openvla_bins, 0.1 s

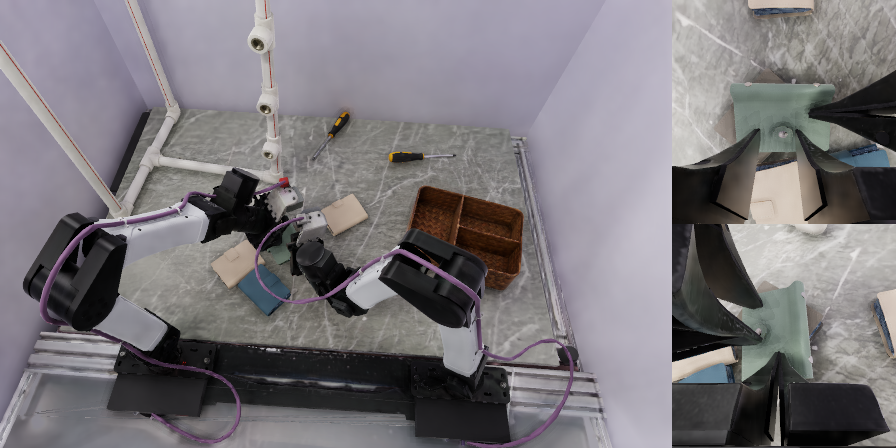R -103 53 964, -48 -53 70, 88 -26 40, 0. L -142 24 964, 55 10 83, 49 77 -42, 37. Camera 910, 2 -52 -85

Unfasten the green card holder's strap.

128 128 128 127 128 128 0 128 128 128 128 127 128 103
